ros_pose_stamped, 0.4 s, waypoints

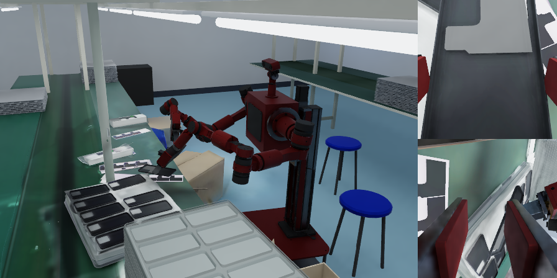R 561 19 172, 7 82 -56, -3 57 82, 25. L 665 221 129, 51 -34 -79, -55 -84 0, 79. Base. Camera 771 1837 862, -20 -92 -34, -98 21 0
right_pose: {position: {x: 0.5611, y: 0.0190, z: 0.1721}, orientation: {x: 0.001, y: 0.884, z: 0.465, w: 0.038}}
right_gripper: {position: 0.0245}
left_pose: {position: {x: 0.6655, y: 0.2208, z: 0.1293}, orientation: {x: 0.907, y: -0.271, z: 0.310, w: 0.094}}
left_gripper: {position: 0.0789}
base: {forward: 0.0000, left: 0.0000, turn_left: 0.000}

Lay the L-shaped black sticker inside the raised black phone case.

right_pose: {position: {x: 0.5612, y: 0.0192, z: 0.1720}, orientation: {x: 0.002, y: 0.884, z: 0.465, w: 0.037}}
right_gripper: {position: 0.0256}
left_pose: {position: {x: 0.7354, y: 0.2459, z: 0.1062}, orientation: {x: 0.950, y: -0.063, z: 0.304, w: 0.024}}
left_gripper: {position: 0.0637}
base: {forward: -0.0002, left: 0.0000, turn_left: 0.000}
